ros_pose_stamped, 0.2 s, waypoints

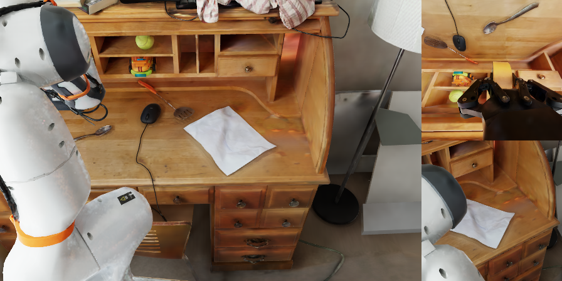R 606 266 231, 70 8 -71, -11 99 0, 48. Camera -277 -248 957, 68 6 -73, 9 -100 0
pose: {position: {x: 0.6059, y: 0.2656, z: 0.2310}, orientation: {x: -0.052, y: 0.923, z: 0.022, w: 0.382}}
gripper: {position: 0.0482}

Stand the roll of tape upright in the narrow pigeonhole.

pose: {position: {x: 0.6235, y: 0.2680, z: 0.2327}, orientation: {x: -0.052, y: 0.922, z: 0.023, w: 0.382}}
gripper: {position: 0.0086}
